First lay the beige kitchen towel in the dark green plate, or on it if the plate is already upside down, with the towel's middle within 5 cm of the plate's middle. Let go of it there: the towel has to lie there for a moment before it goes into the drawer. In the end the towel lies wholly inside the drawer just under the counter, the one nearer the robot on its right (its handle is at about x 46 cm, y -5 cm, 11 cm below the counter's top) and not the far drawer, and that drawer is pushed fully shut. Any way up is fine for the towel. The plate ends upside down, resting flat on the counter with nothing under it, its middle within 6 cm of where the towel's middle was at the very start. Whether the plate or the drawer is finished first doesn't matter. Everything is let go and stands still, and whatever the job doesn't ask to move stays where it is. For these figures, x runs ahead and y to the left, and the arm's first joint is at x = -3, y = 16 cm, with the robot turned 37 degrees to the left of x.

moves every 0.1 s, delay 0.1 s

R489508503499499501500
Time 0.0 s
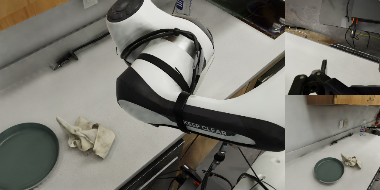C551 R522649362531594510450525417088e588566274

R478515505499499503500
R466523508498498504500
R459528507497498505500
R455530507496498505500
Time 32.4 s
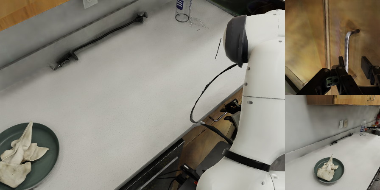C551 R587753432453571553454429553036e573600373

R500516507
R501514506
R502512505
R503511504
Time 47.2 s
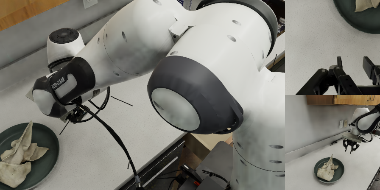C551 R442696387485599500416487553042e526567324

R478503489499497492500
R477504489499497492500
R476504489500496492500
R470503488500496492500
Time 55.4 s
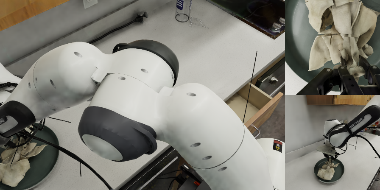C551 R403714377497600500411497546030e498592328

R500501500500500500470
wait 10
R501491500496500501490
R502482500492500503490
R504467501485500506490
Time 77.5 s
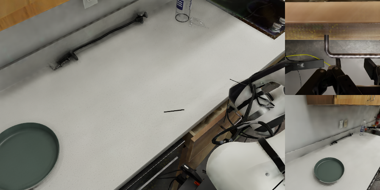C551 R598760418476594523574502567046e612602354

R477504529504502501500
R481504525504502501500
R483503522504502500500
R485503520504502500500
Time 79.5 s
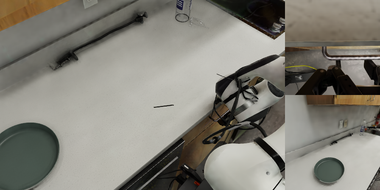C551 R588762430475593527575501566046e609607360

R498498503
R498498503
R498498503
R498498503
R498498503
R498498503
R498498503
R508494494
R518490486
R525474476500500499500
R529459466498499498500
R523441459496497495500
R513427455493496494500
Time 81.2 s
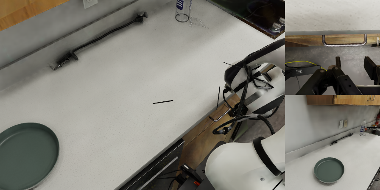C551 R593739426479594527575498566046e600585350

R486436457491493493500
R477446460492490493500
R472457462493488493500
R473469464493487493500
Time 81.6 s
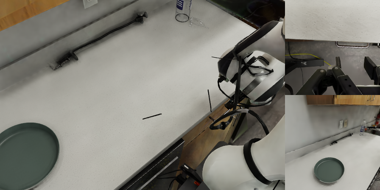C551 R587724424481596522571498570046e586572343

R473477467494486493500
R474482470494485494500
R473484472494484494500
R484488474495488495500
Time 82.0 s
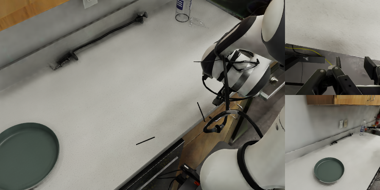C551 R571715421482597517559497581046e573565338

R484488475495488494500
R482488475495487494500
R476487475495485494500
R485490477496489495500
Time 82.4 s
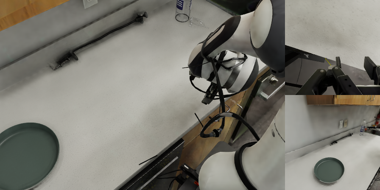C551 R559711421483598513547496588046e568563335

R484490475496488494500
R483490473497487494500
R478490472497485494500
R488492474497489494500
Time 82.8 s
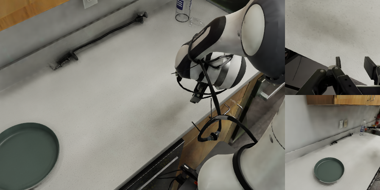C551 R549709420484598511537495593046e564562333

R488492473497488494500
R488493472498487494500
R482493470498485494500
R479494467499483494500
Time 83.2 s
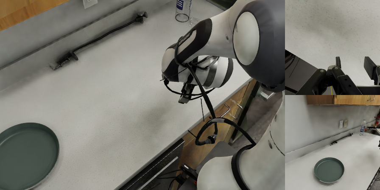C551 R536706417484598510524494597046e560561330

R478494466499481494500
R480494466500481494500
R482496466501481494500
R483497465501482495500
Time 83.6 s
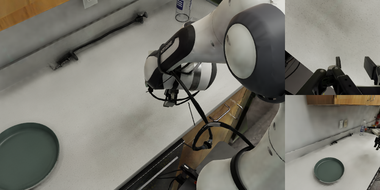C551 R521704411484598509507492599046e555560327

R483498465502482495500
R496499473501487496500
R496499474502487497500
R494500474503486497500
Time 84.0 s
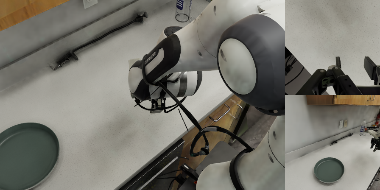C551 R509703404484598508491491599046e552559323

R488501471504485497500
R494501476504488497500
R494501475505488498500
R493501475505487498500
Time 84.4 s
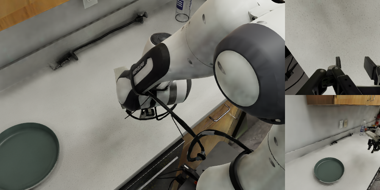C551 R499703398483598508479488597046e550559321

R489502473505485498500
R496502478504488497500
R494502478505487497500
R492502478505486498500
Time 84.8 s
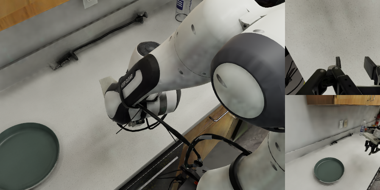C551 R489703391480598509467485593046e547559319

R487503476506485498500
R495503481504488497500
R493504481504487497500
R491505482505486497500
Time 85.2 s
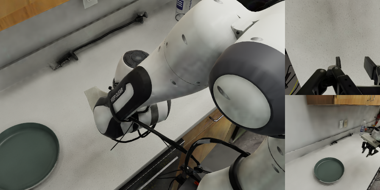C551 R480702384478597510455481587046e546559318

R486506479506484498500
R492507483504488498500
R490508482504489498500
R487508482504488498500
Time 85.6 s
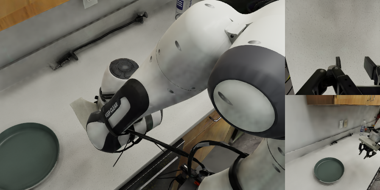C551 R471702377476596512444477579046e544559318

R481508480504486498500
R488507486503489498500
R486507487503489498500
R483507487504488499500
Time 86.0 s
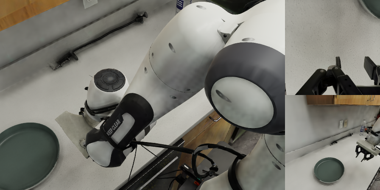C551 R461702370475596512434474570046e543560320

R478507484504486499500
R486508489503490499500
R484508489503489498500
R482508489504488498500
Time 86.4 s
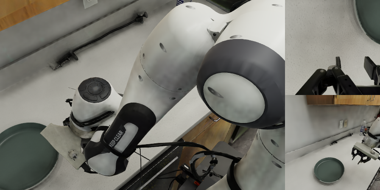C551 R452703363472595512426471560046e540561322

R479508487505487498500
R485508491504489498500
R488508494503490498500
R492508498503491498500
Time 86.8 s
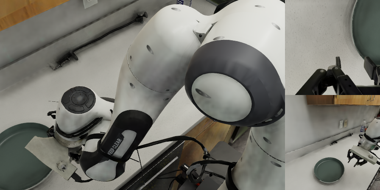C551 R442703357470595511419468550046e536563324

R494508501504492498500
R497509502504493497500
R500508504503495497500
R502508505503496497500
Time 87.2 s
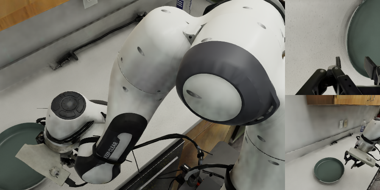C551 R436703354468594511416467543046e533564325

R505508507503496497500
R506508508503496497500
R507508509503496497500
R507508509504496497500
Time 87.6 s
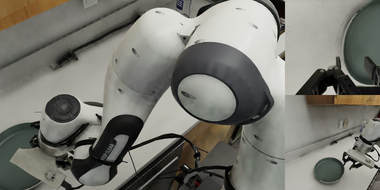C551 R433703351467594510415466540046e532565326

R509508510504497496500
R511508511503498496500
R513507513503499496500
R514507514503500496500
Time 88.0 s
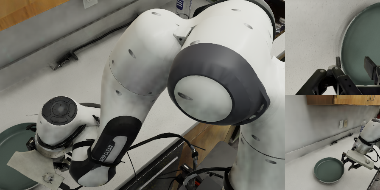C551 R430703350467594510414465537046e530566326

R515507514503500496500
R515507514503500496500
R514507512502500496500
R511505507
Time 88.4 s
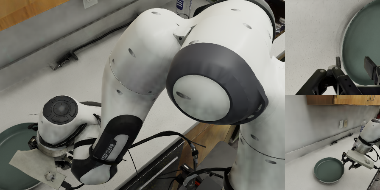C551 R432704352468594511413466536046e530566326

R507502503
R504500500
R503499500
R502499500
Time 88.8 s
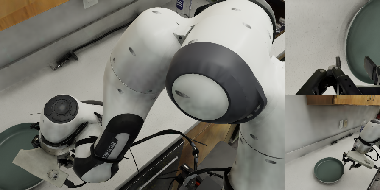C551 R434705353470595512412468536046e530566327

R502499499
R502499500
R501499500
R501498500
R501498500
R501498500
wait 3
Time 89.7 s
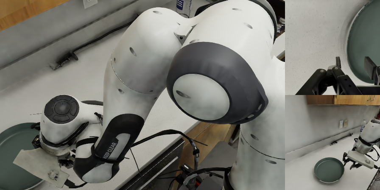C551 R434705353470595512412468536046e531566327

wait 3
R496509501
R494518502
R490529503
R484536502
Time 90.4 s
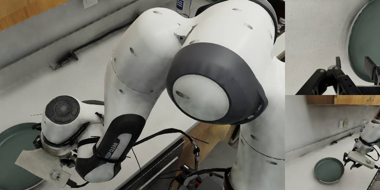C551 R435706354471595513412469535046e530566327

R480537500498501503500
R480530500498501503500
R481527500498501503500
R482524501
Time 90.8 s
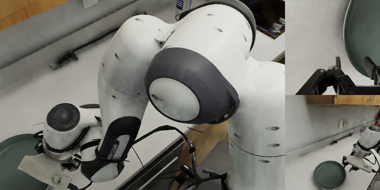C551 R434714354471595512412469534046e524570329

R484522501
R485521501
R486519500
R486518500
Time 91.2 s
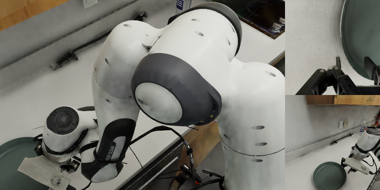C551 R432718355471595512412468535046e519573330

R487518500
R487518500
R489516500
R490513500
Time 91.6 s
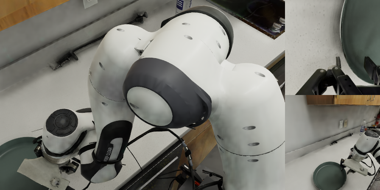C551 R431721355470595512412468535046e517575331

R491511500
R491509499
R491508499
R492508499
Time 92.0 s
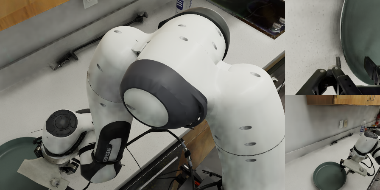C551 R430722355470595512412468535046e516576331

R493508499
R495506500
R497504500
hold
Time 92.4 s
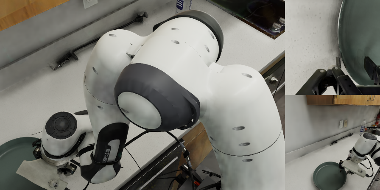C551 R429723355469594512412467536046e514578331

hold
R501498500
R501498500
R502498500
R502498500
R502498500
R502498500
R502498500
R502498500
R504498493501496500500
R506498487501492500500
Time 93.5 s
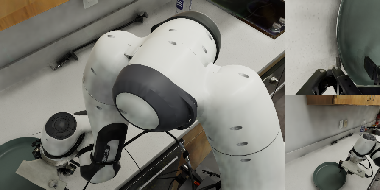C551 R428724355469594511413467535046e513578332

R506498487501492499500
R508499486500491499500
R507498487500491499500
R508498487500491500500
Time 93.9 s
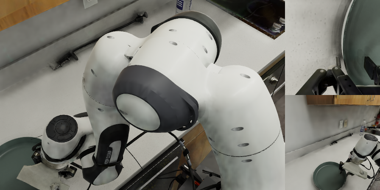C551 R429724352468594510410467529046e513578331

R508498489500491500500
R508498489500491500500
R507498490500492500500
R507498490500492500500
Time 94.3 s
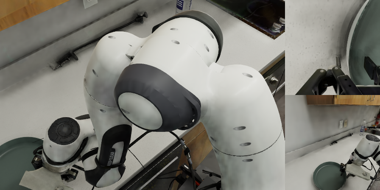C551 R430724348468594508408467523046e514577331

R506498493500494500500
R505498495500495500500
R504498498500497500500
R504498499
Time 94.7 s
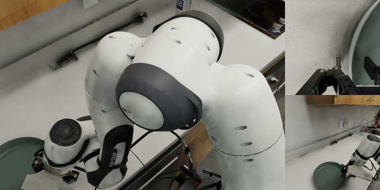C551 R430724347467594507408467519046e514577331

R503498499
R503498499
R503498499
R502499499
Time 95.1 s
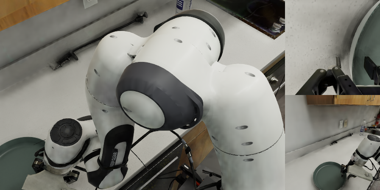C551 R430724346467594506407467518046e514577331

hold
hold
hold
hold
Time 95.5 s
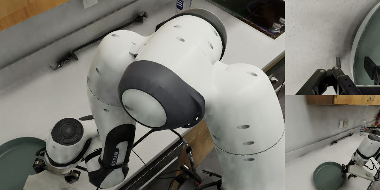C551 R431724346467594506407467517046e515577331

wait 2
R500500501500500500460
R500500501500500500460
R500500501500500500460
R500500500500500500467
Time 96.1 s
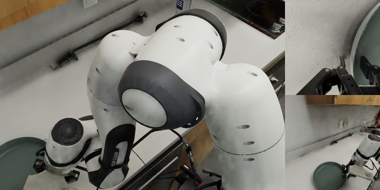C551 R431724346467594506407467517028e515577331

R499500500500500500476
R499500500500500500486
R500500500500500500495
R501502500
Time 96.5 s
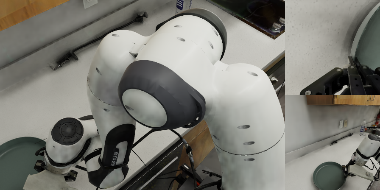C551 R431723346467594506407466517004e515576331

R501502500
R501502500
R501502500
R501502500
R501502500
R501502500
R501494500
R501485500
R502471501
R502458502
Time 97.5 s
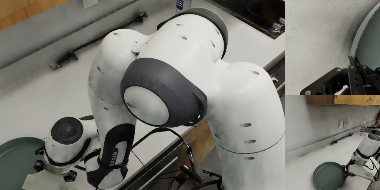C551 R431723346467594505408466518003e516576332

R502462504
R503471505
R504483504
R502490502
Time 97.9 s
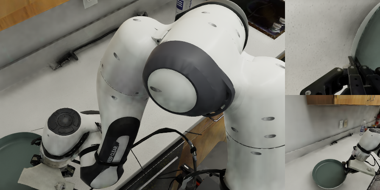C551 R431714346467594504407467518003e524572333

R500493502
R498492503
R498492503
R498493503
